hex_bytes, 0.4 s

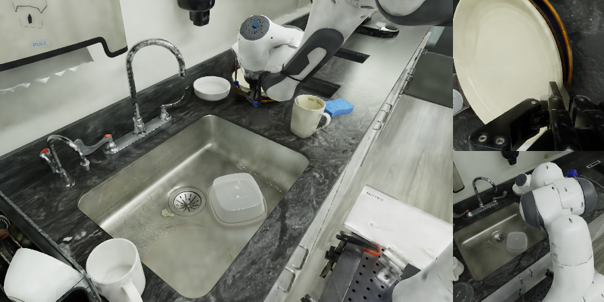R 126 477 901, 15 79 59, -22 61 -76, 9. Camera 542, 3 64 77, 100 -5 0

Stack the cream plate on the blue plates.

7FC7C37F88067FD7F9BAE
